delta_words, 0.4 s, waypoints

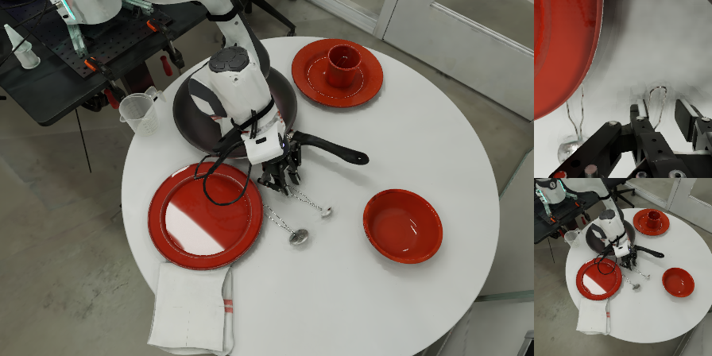R 66 723 352, 37 89 -27, 60 -1 80, 32. Camera 741, 1 89 46, 100 -1 0

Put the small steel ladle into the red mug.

R right 5 down 6 near 6 tipnear 1 ccw 1 close 32
